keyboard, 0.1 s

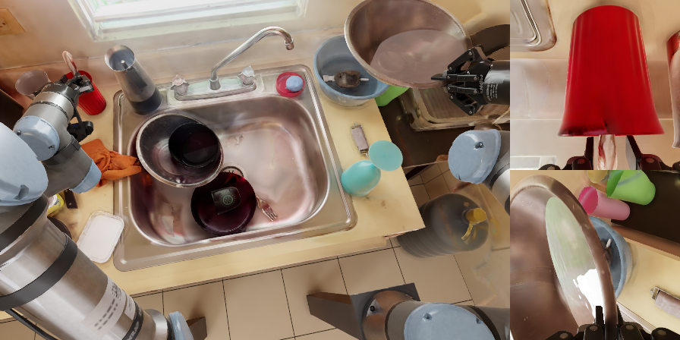R 395 495 405, -31 71 63, 32 70 -64, 11. L -490 629 516, -24 46 86, -97 -1 -26, 32. Camera 895, 0 93 37, 100 0 0

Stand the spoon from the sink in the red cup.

R> x11 L> d2 r4 s4 x1
